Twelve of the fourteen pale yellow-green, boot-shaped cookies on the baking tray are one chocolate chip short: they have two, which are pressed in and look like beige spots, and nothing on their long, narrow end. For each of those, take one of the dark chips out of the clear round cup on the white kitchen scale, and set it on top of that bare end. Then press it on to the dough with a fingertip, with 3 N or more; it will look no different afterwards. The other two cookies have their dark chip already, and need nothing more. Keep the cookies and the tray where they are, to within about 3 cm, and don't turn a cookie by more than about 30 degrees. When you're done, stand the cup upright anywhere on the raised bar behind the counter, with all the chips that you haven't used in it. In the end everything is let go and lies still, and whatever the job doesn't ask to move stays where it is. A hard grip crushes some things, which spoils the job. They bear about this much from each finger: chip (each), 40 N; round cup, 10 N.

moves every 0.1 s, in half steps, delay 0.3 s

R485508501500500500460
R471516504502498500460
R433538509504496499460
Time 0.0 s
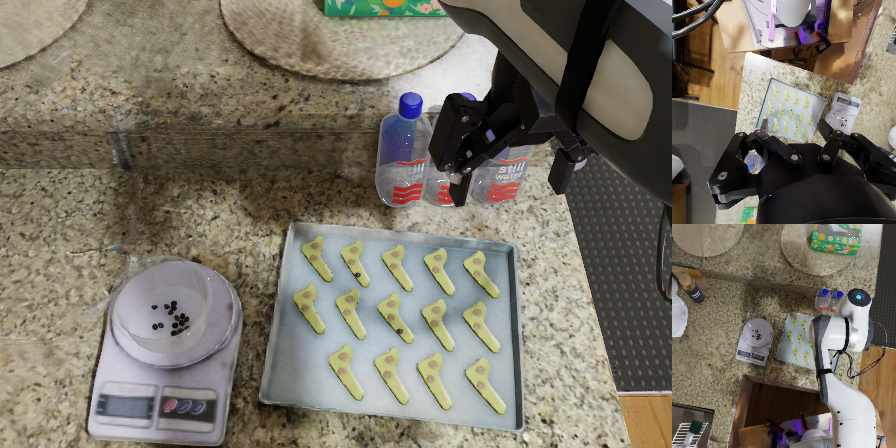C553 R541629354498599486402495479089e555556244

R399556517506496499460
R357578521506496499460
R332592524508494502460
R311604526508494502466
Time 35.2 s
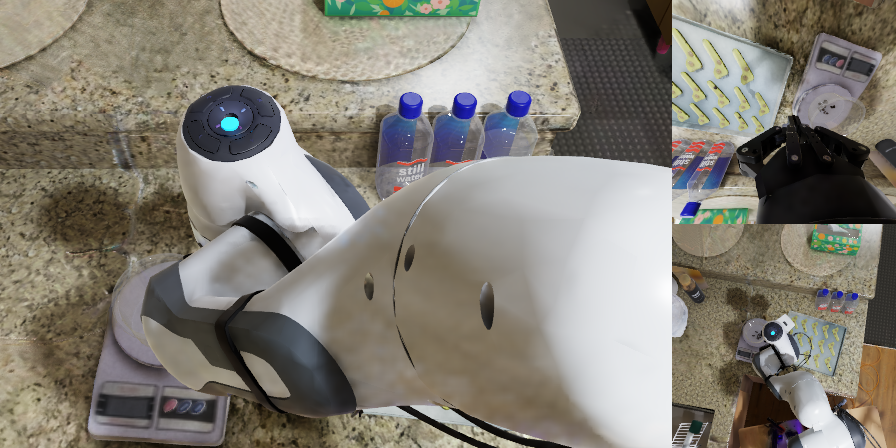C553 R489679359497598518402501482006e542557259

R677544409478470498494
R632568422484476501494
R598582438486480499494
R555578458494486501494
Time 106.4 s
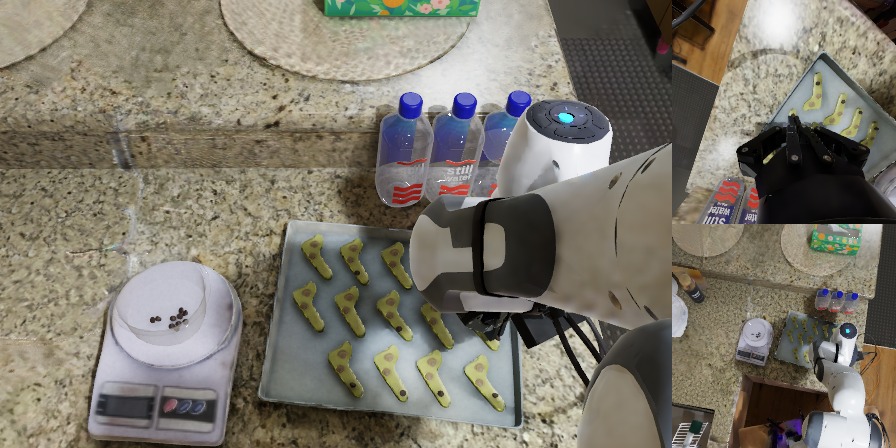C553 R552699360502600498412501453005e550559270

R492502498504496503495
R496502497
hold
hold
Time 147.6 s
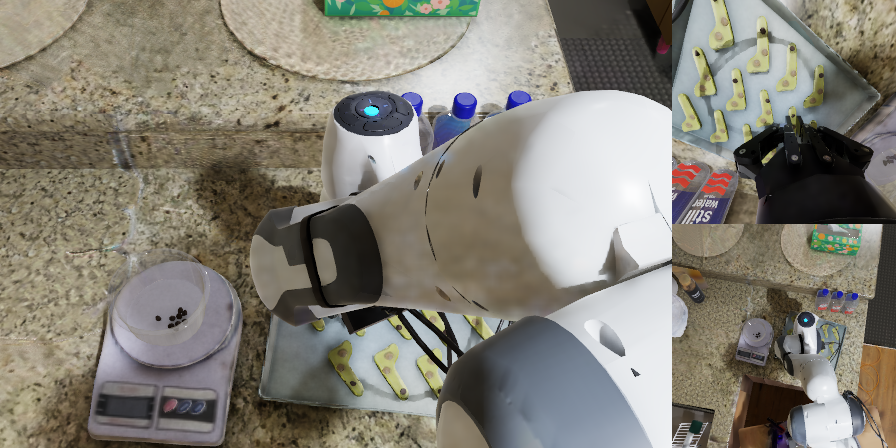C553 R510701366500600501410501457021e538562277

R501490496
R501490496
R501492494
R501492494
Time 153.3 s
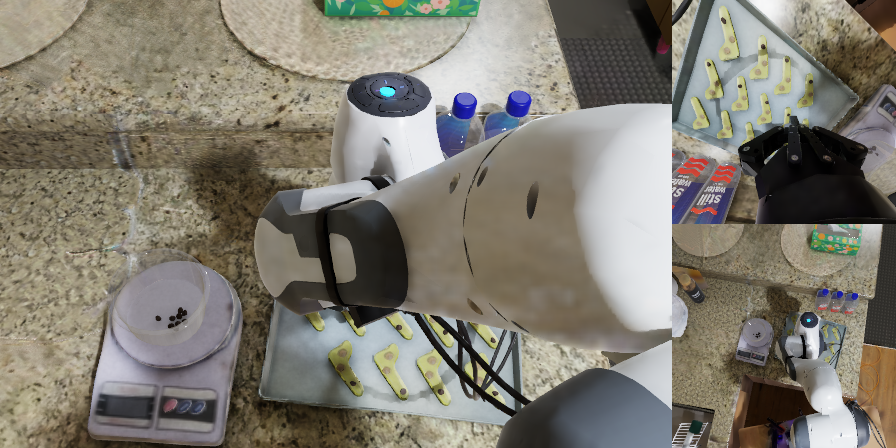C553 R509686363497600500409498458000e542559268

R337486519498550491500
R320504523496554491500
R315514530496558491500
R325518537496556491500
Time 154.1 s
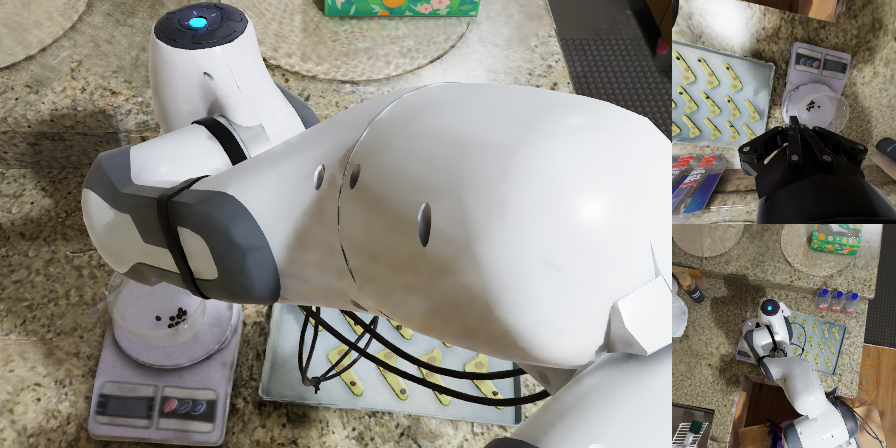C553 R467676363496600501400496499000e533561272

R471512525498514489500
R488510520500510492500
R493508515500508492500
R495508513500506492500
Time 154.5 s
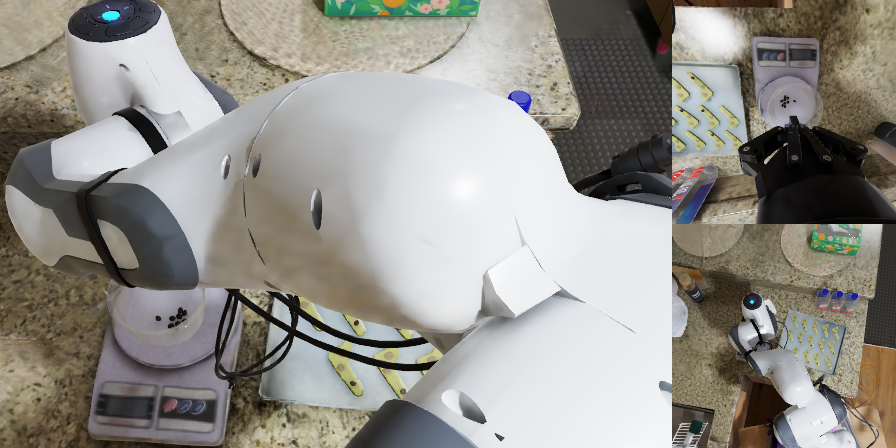C553 R456677366496600500401496510000e526565277

R496508511500506492500
R494508511502504492500
R493508507
R493506503
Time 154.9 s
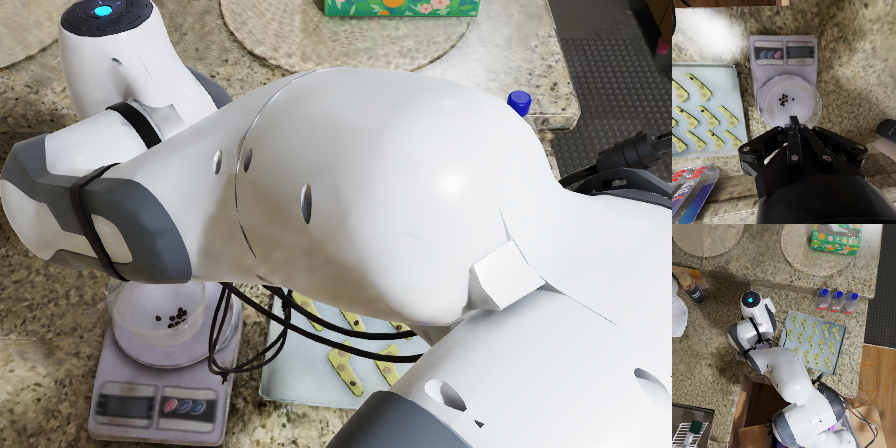C553 R456677367498600500401498512000e525566278

hold
hold
R502496498
R502496498
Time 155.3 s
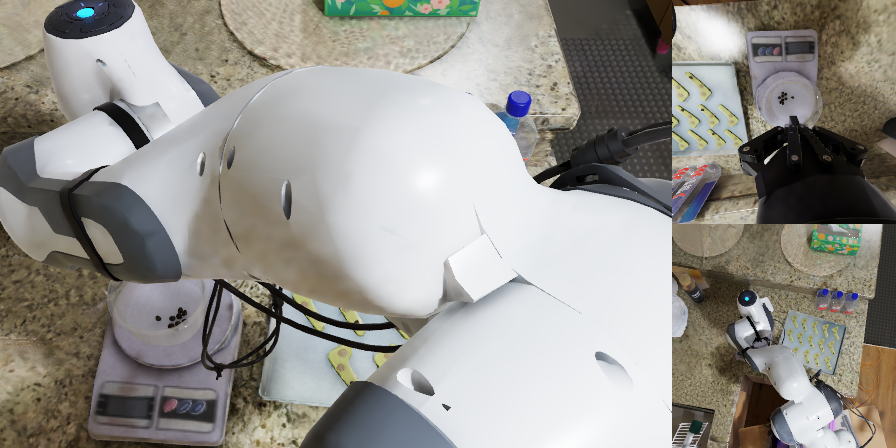C553 R454679368501600500401501514000e524567280

R503498496
R505498497
R503498496
R503498496
R503498496
R503498496
R500506490500496500514
R497516483498494500512
R491536472498488500510
R487554463498484500500
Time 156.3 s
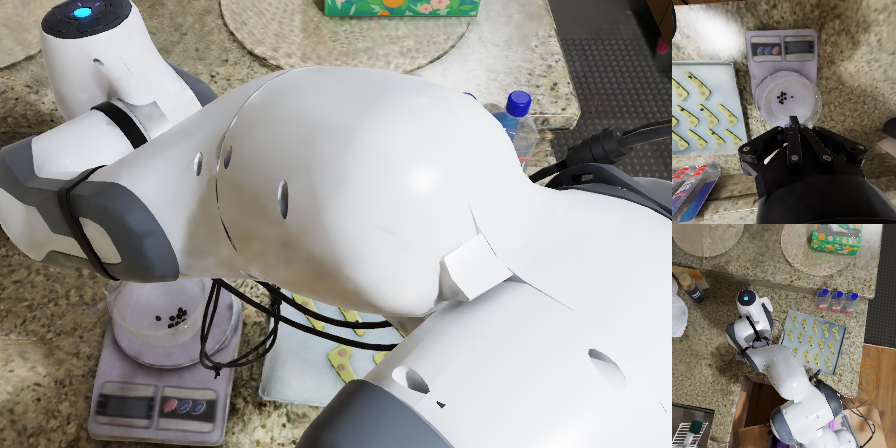C553 R454679368501600500401501514003e523567280

R486568469500484500500
R486576479502486500500
R491568492504490503500
R494558501504492503500
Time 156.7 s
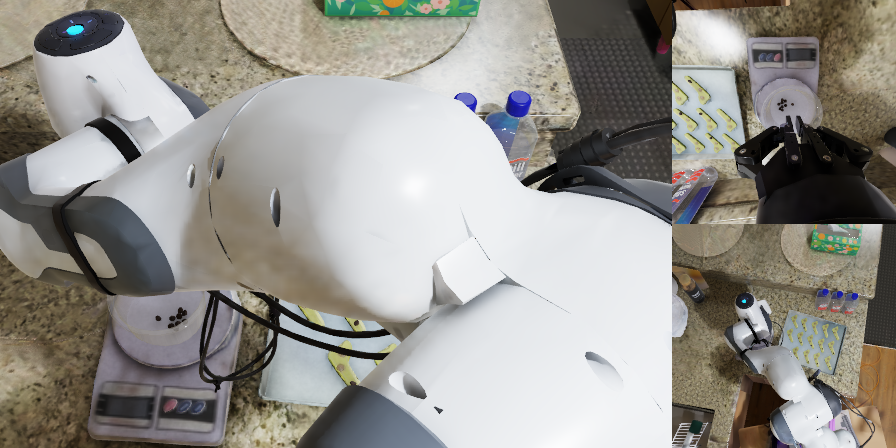C553 R453683363502600499400502510013e523568280

R495538505502494502500
R495522507502494502500
R495512507504494503500
R494510509503494505500
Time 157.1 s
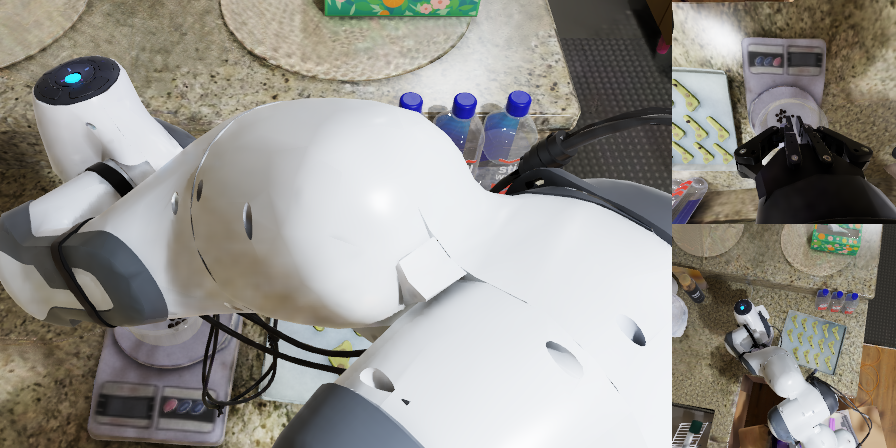C553 R453691361503600499400503507013e521569281

R495510507503494505500
R495510507501494504500
R497510504
R498508502
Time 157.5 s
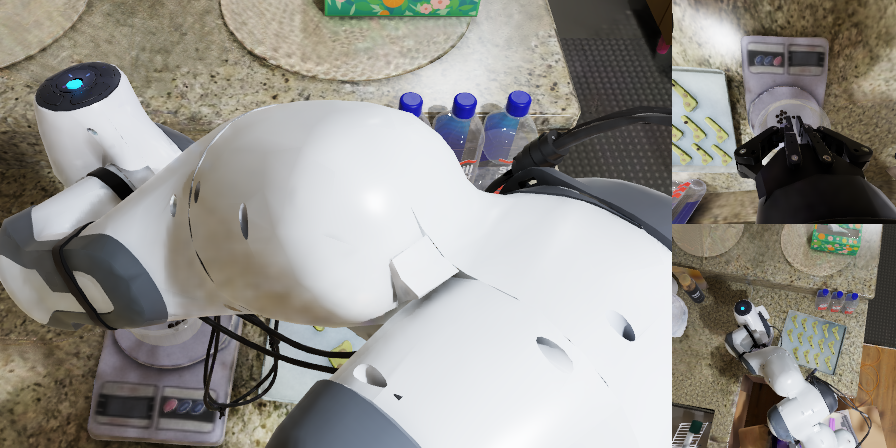C553 R452692361503600499400503507013e520570282

R498506502
hold
hold
hold
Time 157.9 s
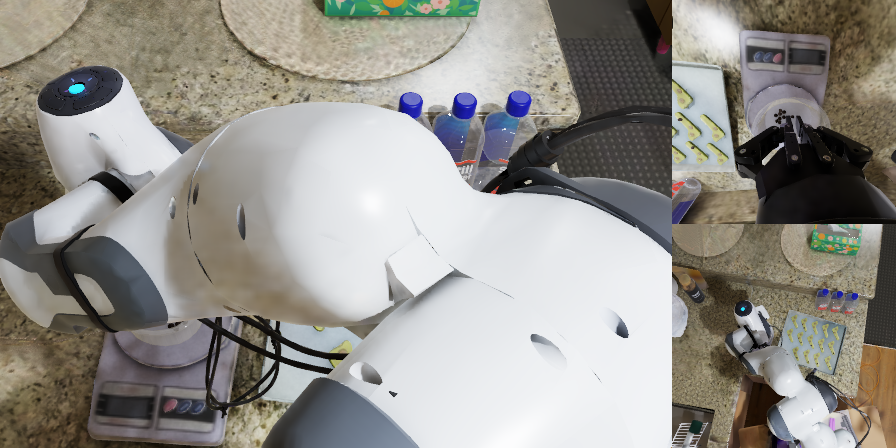C553 R452693362502600500400502504013e520570282

hold
R500502500
R498508500
R498508500
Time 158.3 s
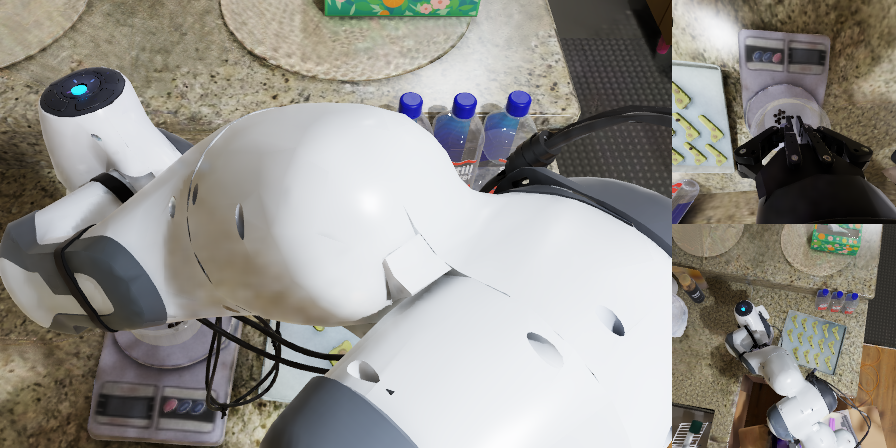C553 R452693362501600500400501504013e520570282

R498508500
R498504500
hold
hold
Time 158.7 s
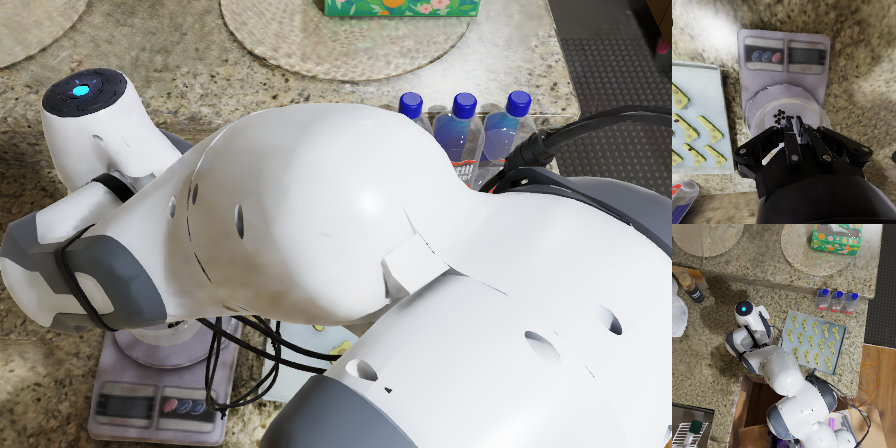C553 R452694362501600499400501505013e520570283

hold
R498504500
R498508500
R498508500
R498506500
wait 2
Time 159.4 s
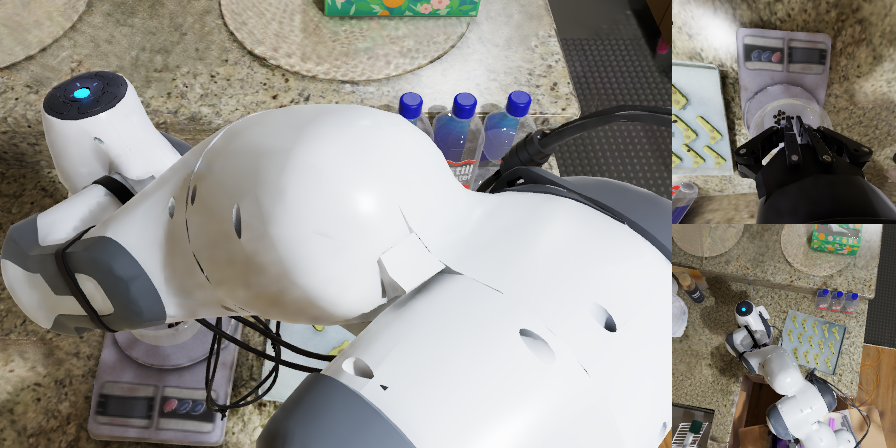C553 R452695362501600499400501505013e520571283

hold
R498502500500500500488
R498502500500500500488
R500502498500500500490
R500502498500500500495
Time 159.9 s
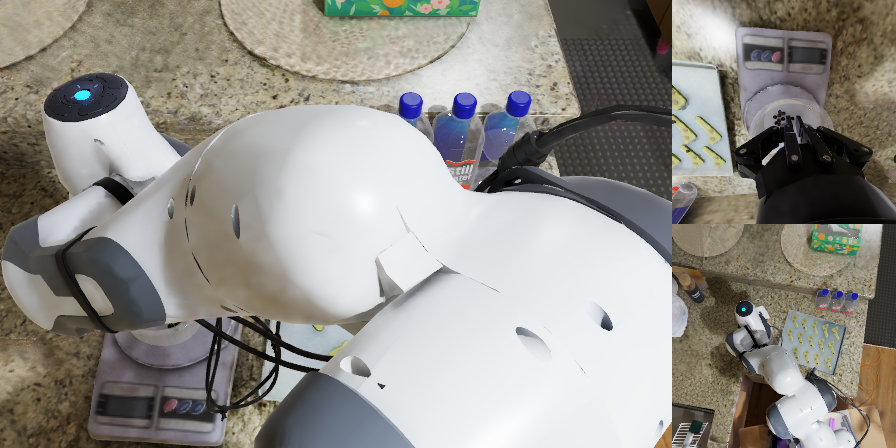C553 R452695362501600500400501505010e519571283

R500502498500500500495
R500502498500500500495
R502484500
R502464500
R504430501
R508396502
R522386500500496498495
R537390499498492498495
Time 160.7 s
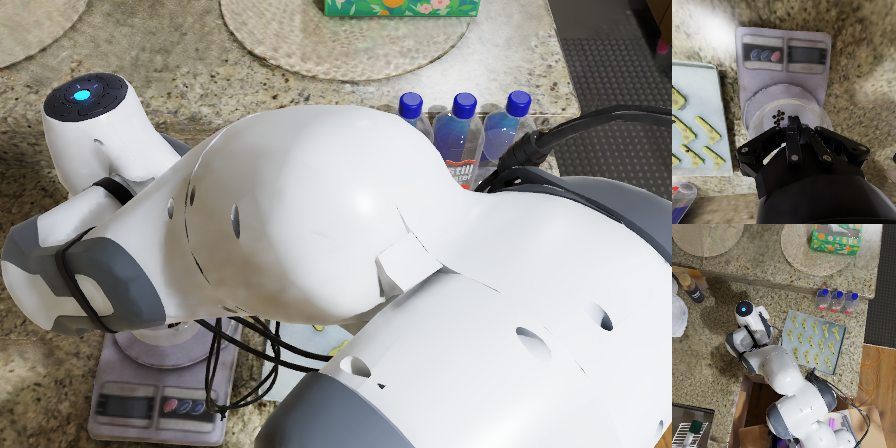C553 R451694362501600500400501505006e520570282

R581422502498476498495
R617452507498464498495
R660484507498450498495
R687502503498442500495
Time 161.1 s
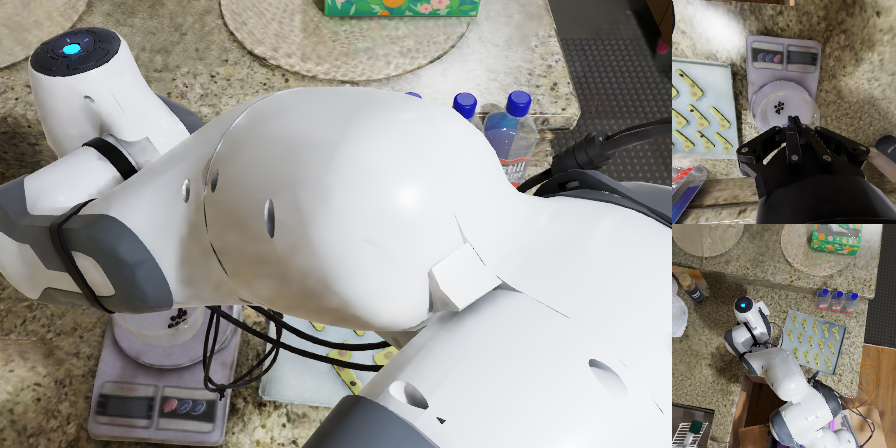C553 R455679364500600501400500497006e526566278

R688526499498438502495
R678544497500438502495
R640562491502450502495
R604572488502460502495
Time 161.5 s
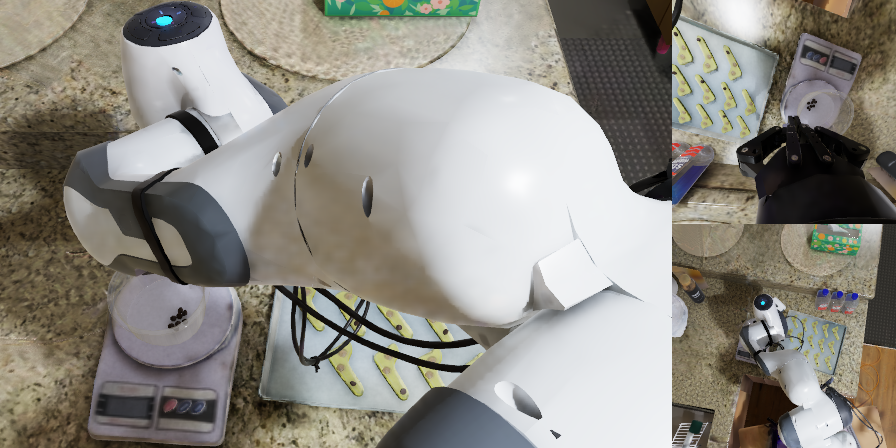C553 R481682367501600499405501469006e533563276

R558566487502476502495
R524558491502486502495
R507538497502492500495
R500522500
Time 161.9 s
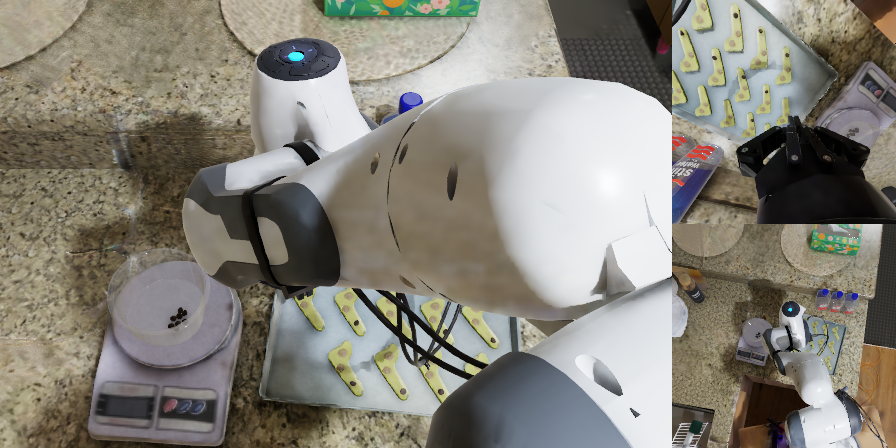C553 R497693367501600499412500452006e536562276

R500512502
R500506502
R500504502
R500504500
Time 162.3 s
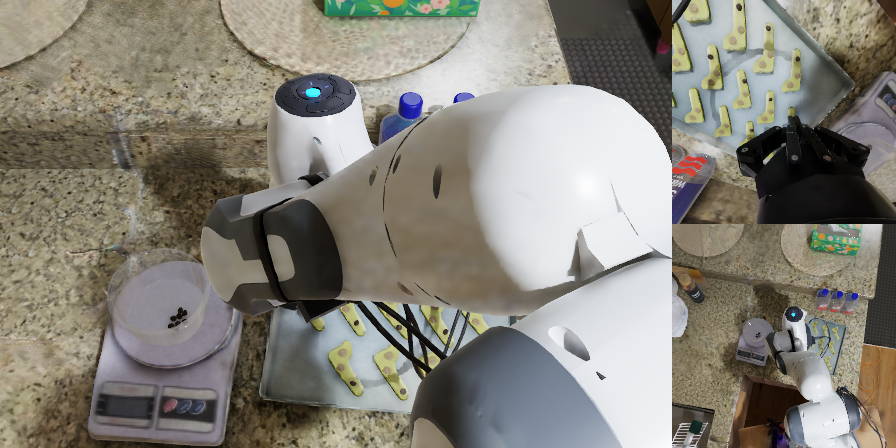C553 R498699366501600500413500450006e535563279

hold
hold
hold
R498494502
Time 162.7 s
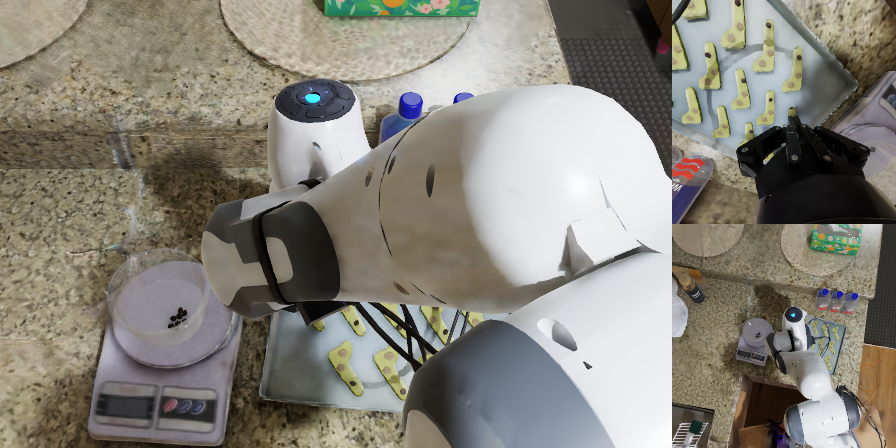C553 R498700366501600500413500450006e535564279

R498494500
R498496500
R500496500
R500496498
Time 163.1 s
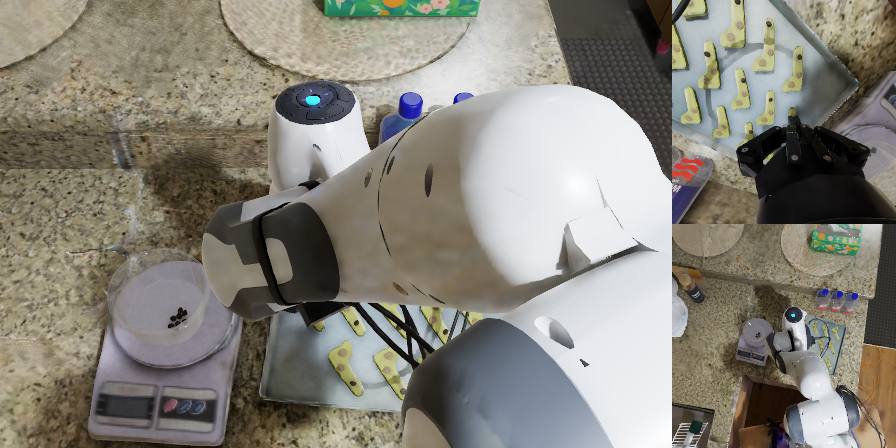C553 R498700366501600500414500450006e535564279

R500496498
R500496498
R500496498
R500496498
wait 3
R500506500
R498514500
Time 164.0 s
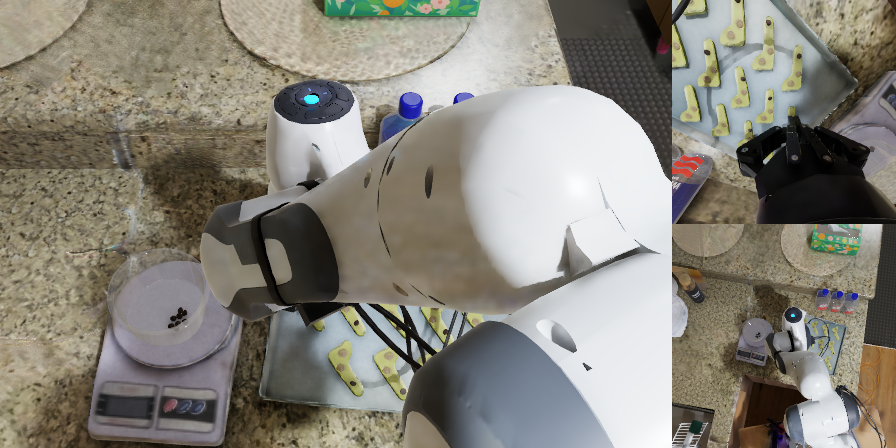C553 R497700366500600500414500449006e535564279

R498512502
R497512504
R497510505
R499510506
R497508505
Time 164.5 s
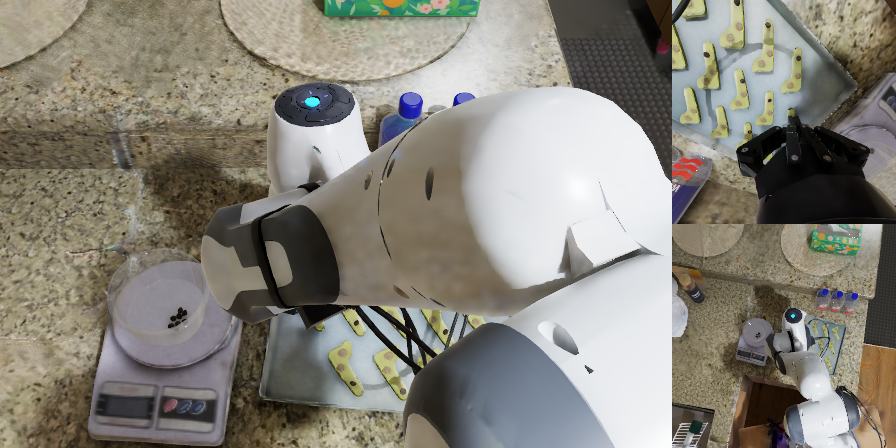C553 R497700366500600500414500449006e535564279

R497508505
R497508505
R499508506
R499506506
R499504506
R497500505
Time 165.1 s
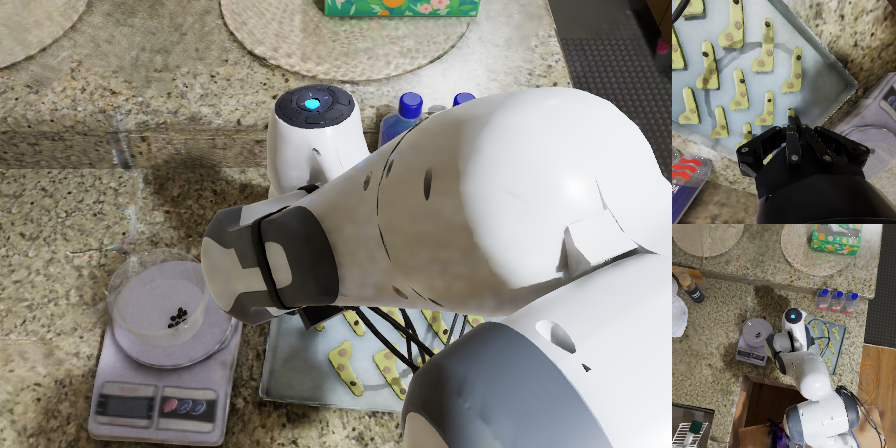C553 R497701366500600500414500449006e535564279

R497498505
R497498505
R497498504
hold
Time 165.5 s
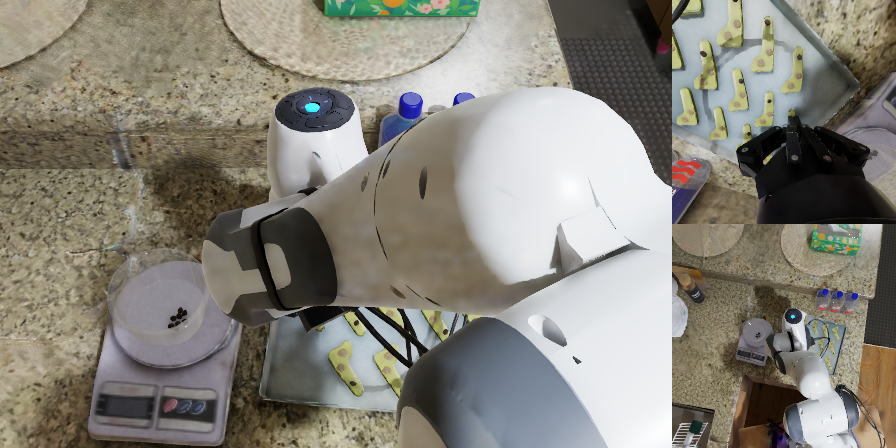C553 R497701366500600500414500449006e534564280

hold
R500500498498502500516
R500498498498502500516
R500496498498502500515
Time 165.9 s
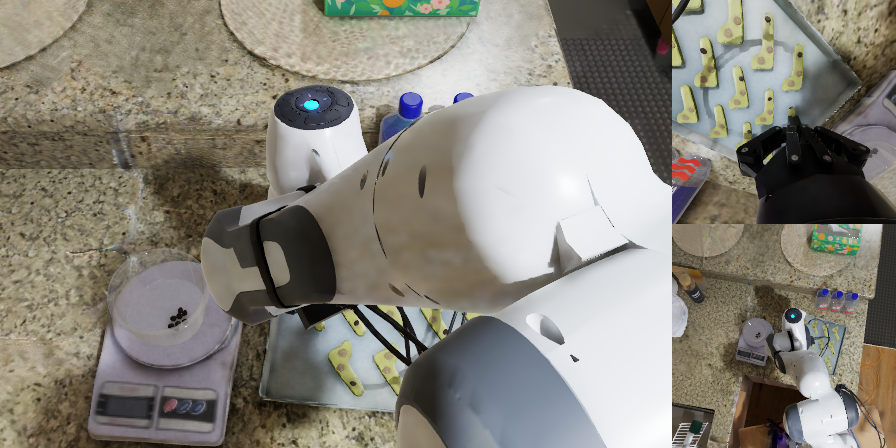C553 R497701367500600501414501449006e534564280

R502494498498500500505
R503490496
R503488496
R503490495
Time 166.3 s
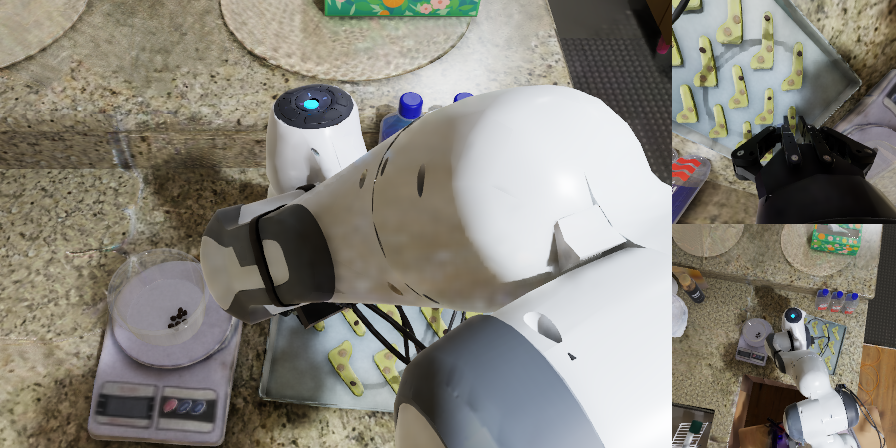C553 R497701367500600501414500449022e534564280

R503490495
R503492495
R503492495
R504492493
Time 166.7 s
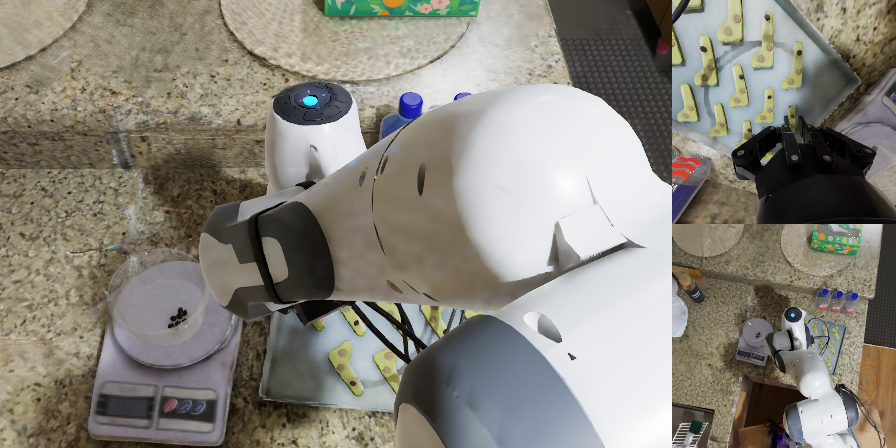C553 R497701367500600500414500449020e534564280

R504492493
R503492495
R503492495
R503494496
R503496496
R503498496
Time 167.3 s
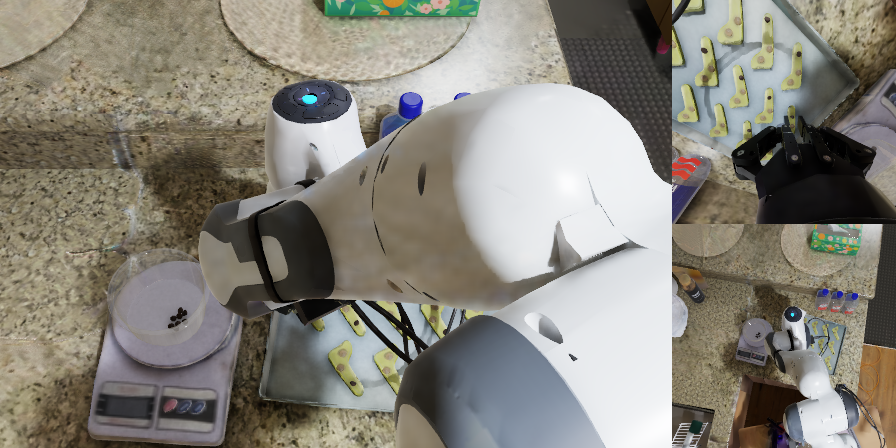C553 R497700367500600500414500449020e534564280

R503500496
R503502496
R503502496
R503502496
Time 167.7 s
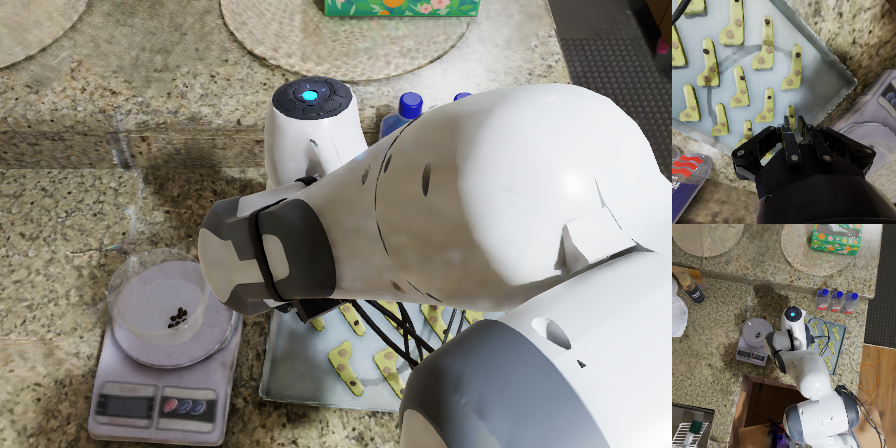C553 R497699367500600500414500449020e535564279

R502502498
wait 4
R502500498502500500479
R505500495502500500479
R507502495502500500482
R505504497502500500492
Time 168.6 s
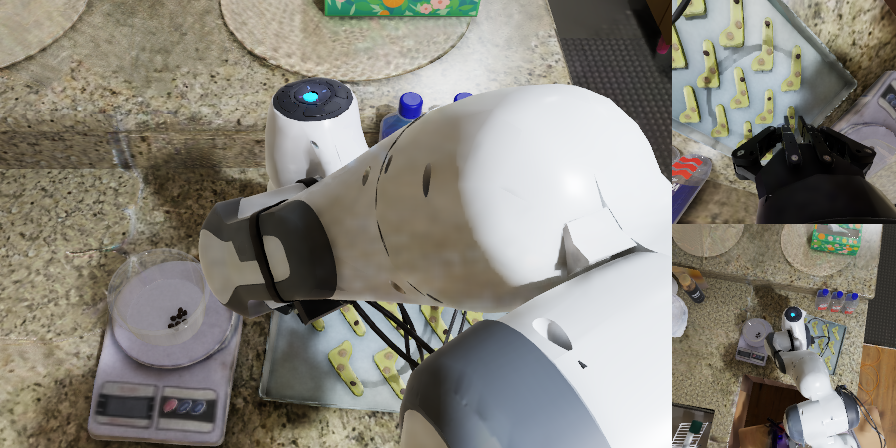C553 R497700366500600499414500449018e535564279

R502510502
R499512506
R499516506
R499518506
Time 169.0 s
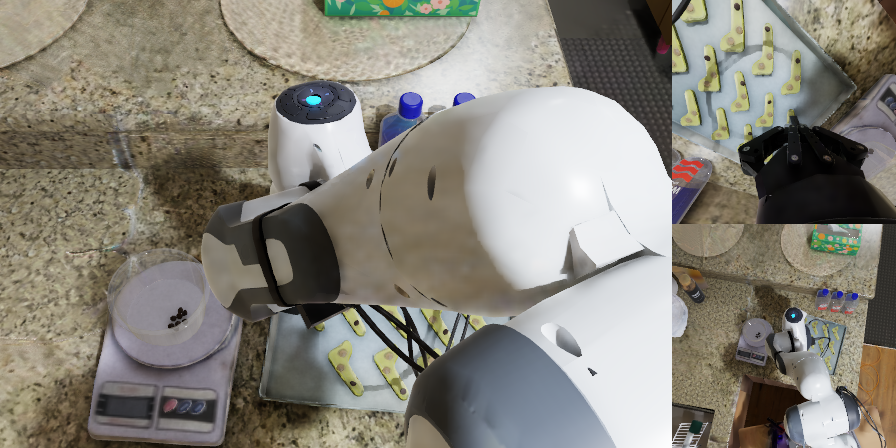C553 R498700365501600499414500450000e535563279

R499524506
R499530504
R499530504
R499530504
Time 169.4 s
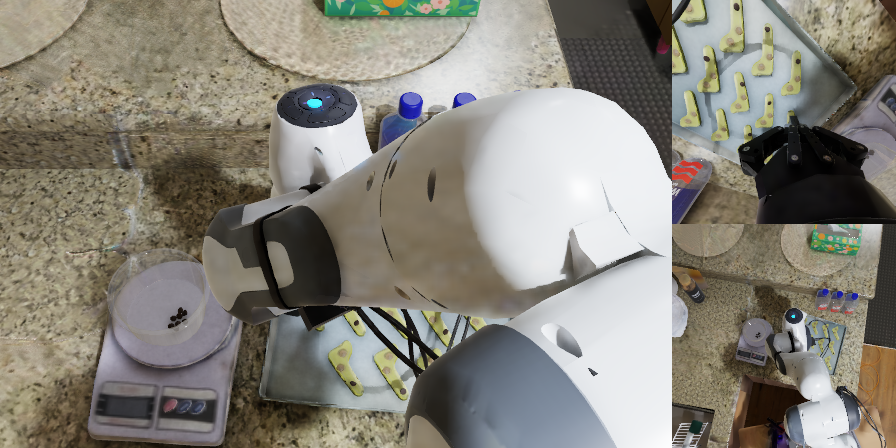C553 R498700365500600499414500450000e535563279

R499530504
R499530504
R499530504
R499530504
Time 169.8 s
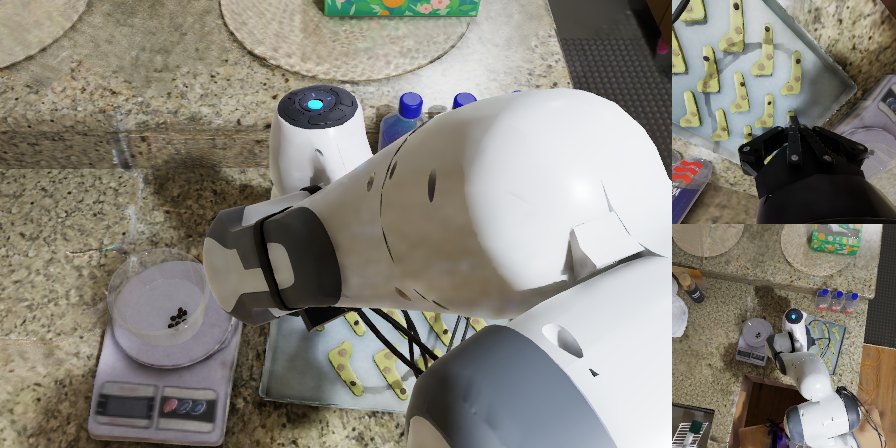C553 R498700365500600500414500450000e536563277

R499530504
R500530502
R500530502
R500530502
R500530502
R500530502
R500530502
R500510502
R500490502
R500450502
R500412502
R481384502500492500500
R465370503500482500500
R420398502500460498500
R380432501501440496500
R341472501501424496500
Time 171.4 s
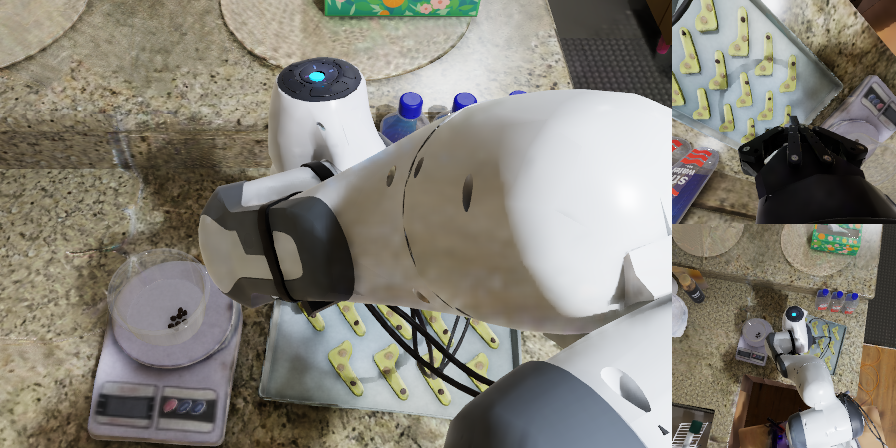C553 R495684364499600500416499446000e538560272

R320498505499412494500
R318512513499412494500
R325520520499414494500
R358520525499430496500
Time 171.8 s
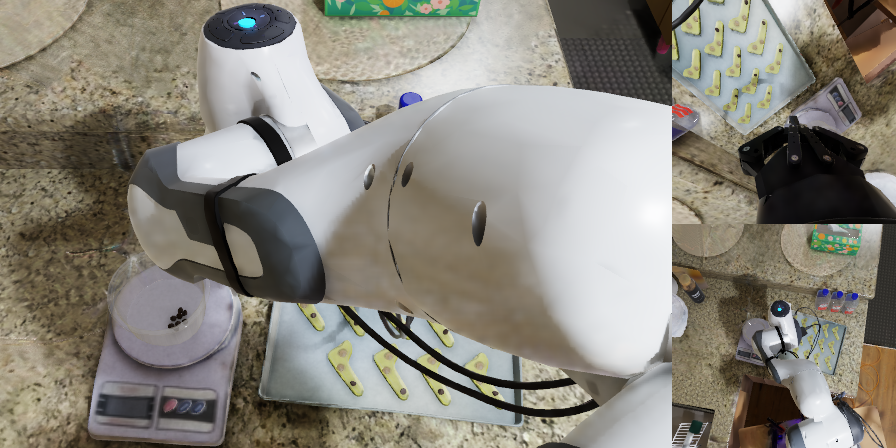C553 R473676361498600501441499419000e535561271

R390518529499446496500
R433516529499466496500
R464512527499480496500
R481510525499488496500
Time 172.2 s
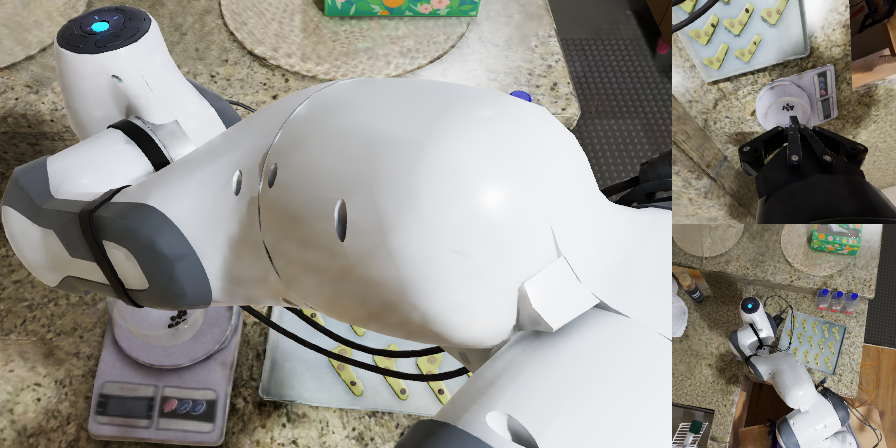C553 R454677360498600500470500405000e528564276

R488508520501492496500
R490506518501496496500
R491508516
R491508515
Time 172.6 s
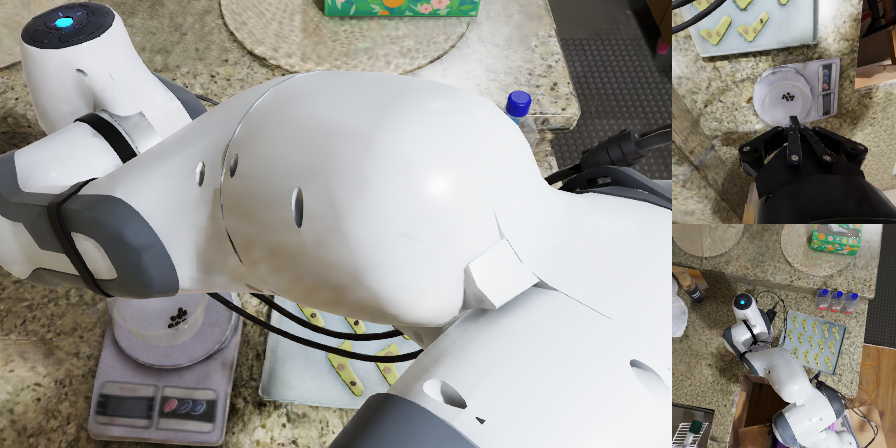C553 R450678361498600500476499403000e525566279

R492508511
R495506505
hold
hold
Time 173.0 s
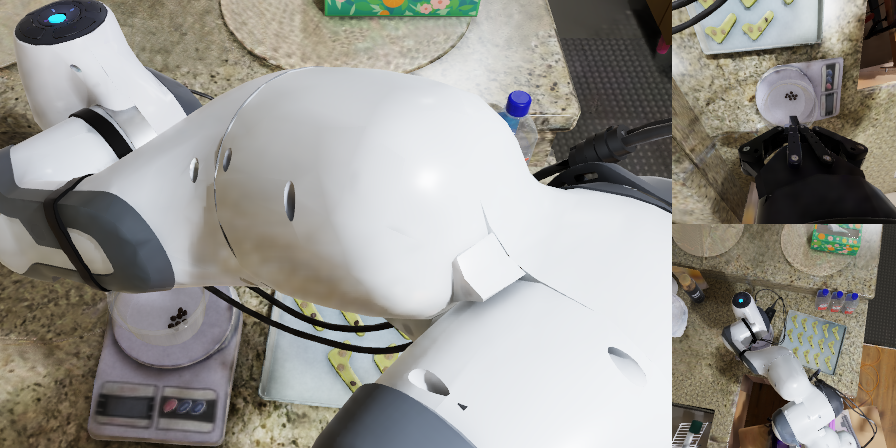C553 R450678363500600500478500403000e524567280

R500496498
R503496496
R503496496
R503496496
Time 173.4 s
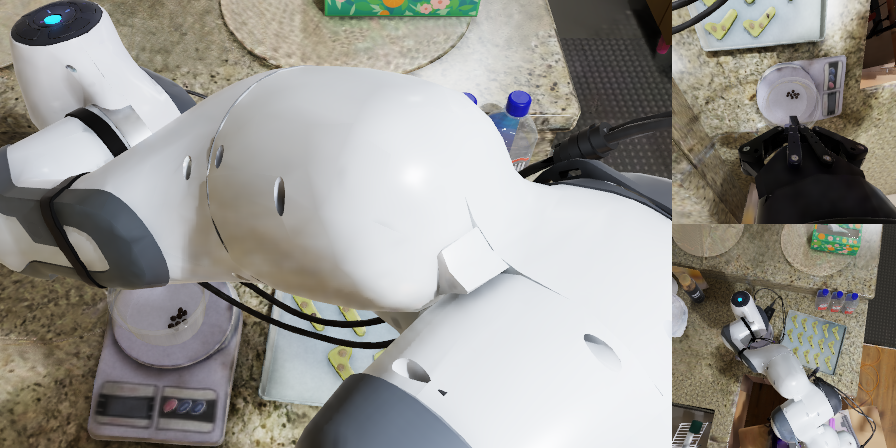C553 R449679364500600500478500402000e523568281

R503496496
R503496496
R503496496
R503498496
R503498496
R503500496
R503500496
R503502496
R503502496
R510510500502510498514
R518520502504518499512
R527538505509530498510
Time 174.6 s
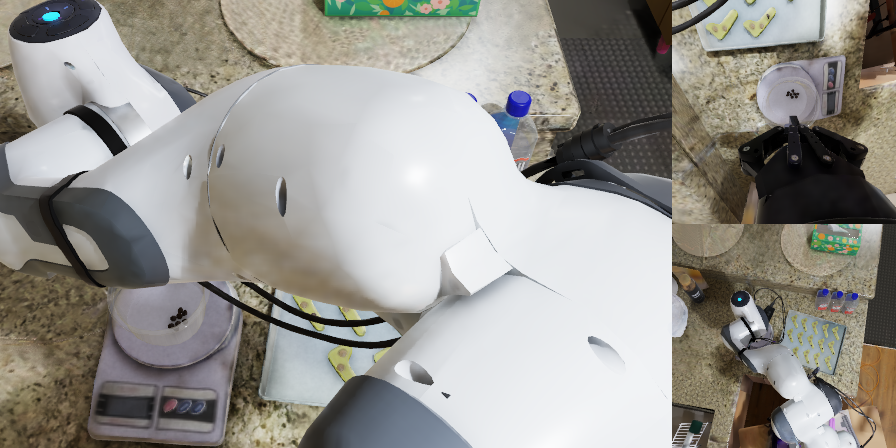C553 R449678364500600500478500402000e524568281

R536552513511540498500
R532562513511538498500
R524566511511530498500
R510558510508518500500
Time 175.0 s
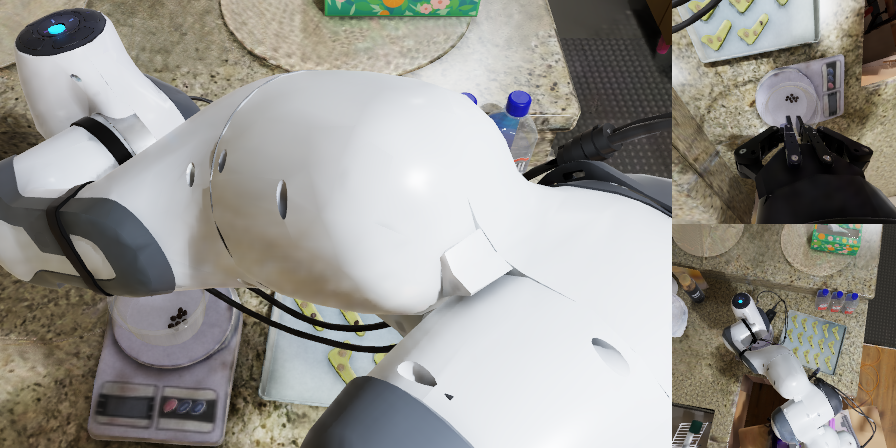C553 R453683364502600502463502407013e524568281

R500550510506508501500
R494534511504504501500
R491522513
R491514515
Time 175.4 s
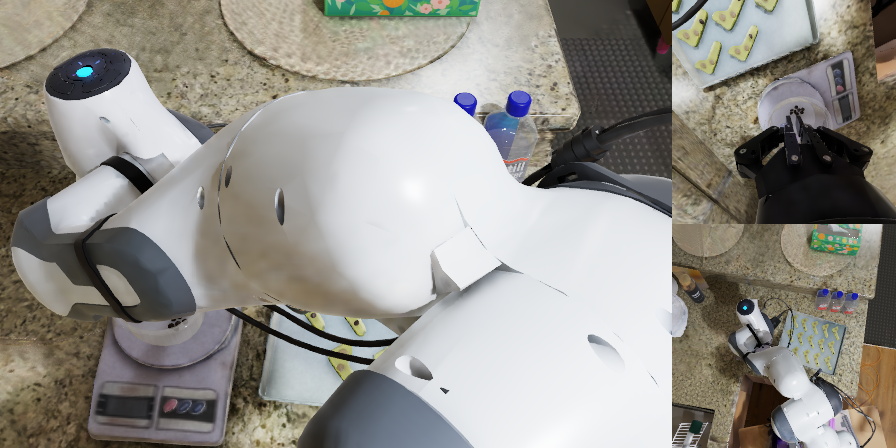C553 R457690363504600503454505411013e524568282

R491510515
R491510515
R491510513
R494508509
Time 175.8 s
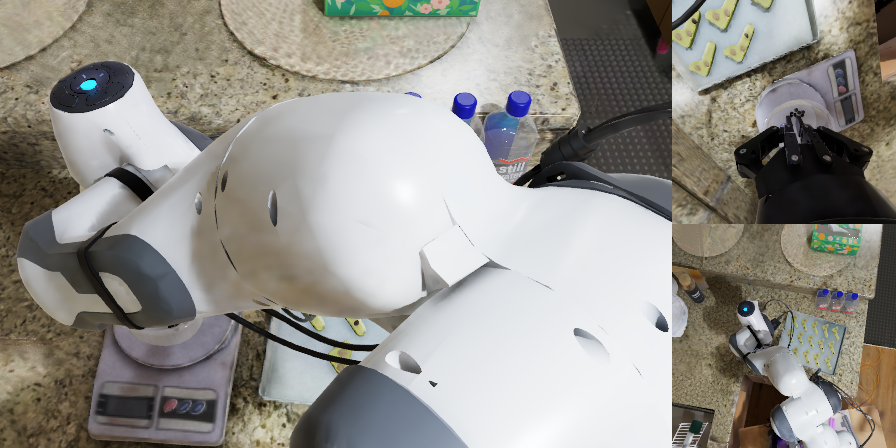C553 R457692363504600504453505412013e523569282

R495506507
R497502505
R497498505
R497496504
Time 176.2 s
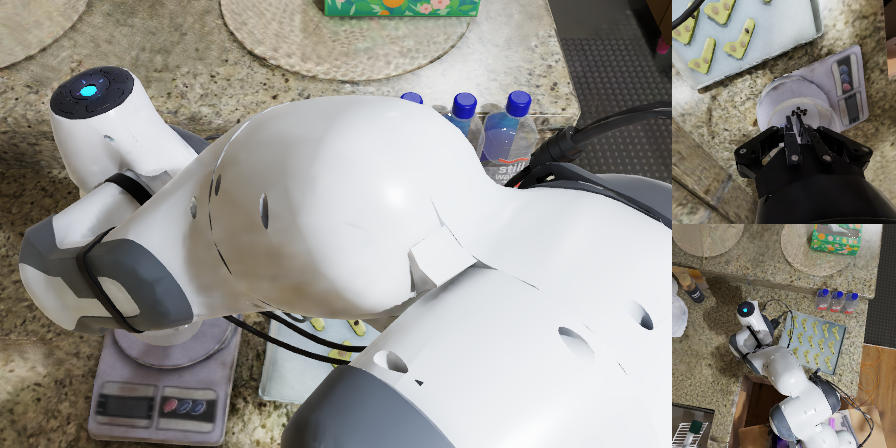C553 R456693364504600505453506412013e522569283

R498498502
R500498500
hold
hold
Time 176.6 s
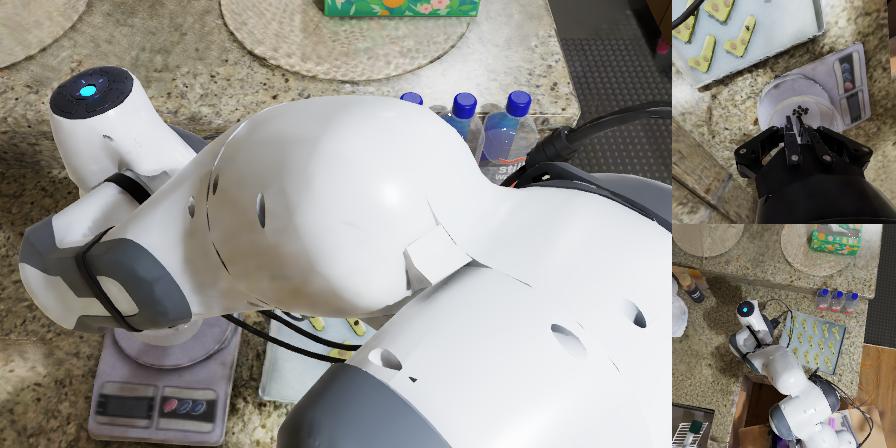C553 R456693365503600505453506412013e522570283

R502506498
R505514497
R504512499
R502508498
R502504500
hold
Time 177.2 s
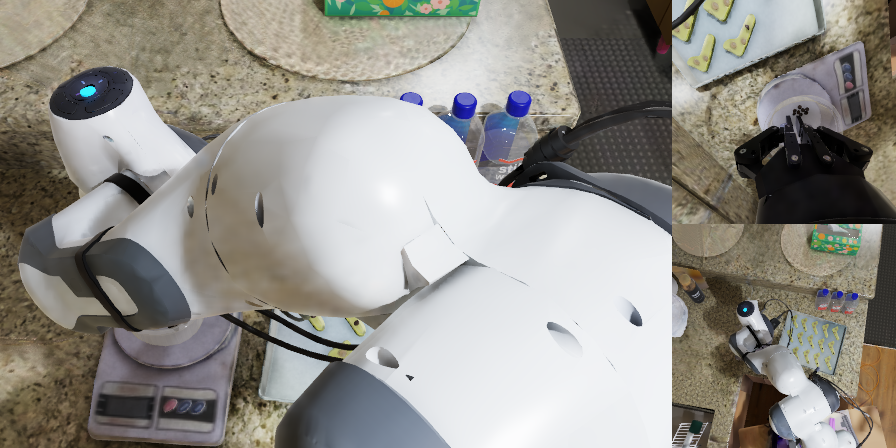C553 R456694365504600505453506412013e522570283

hold
R504502501
R506504499
R506504499
R504504499
R505504497
R503504496
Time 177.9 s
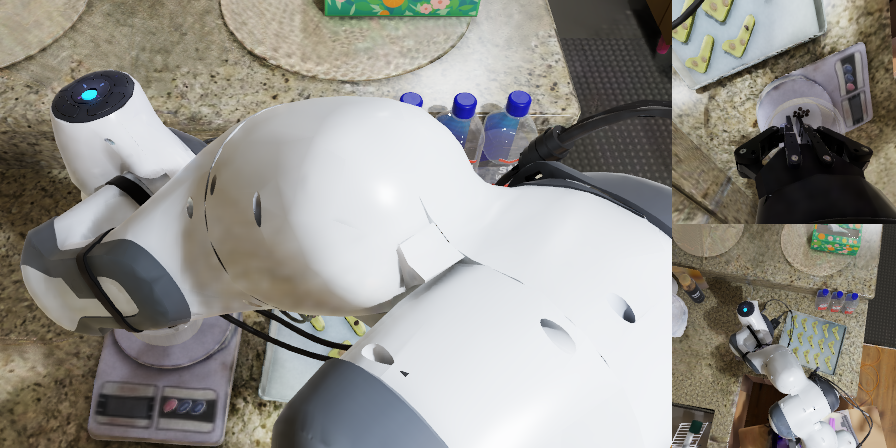C553 R456695365504600505453506412013e521570284

R505504497
R505502497
R505502497
R505502497
R505502495
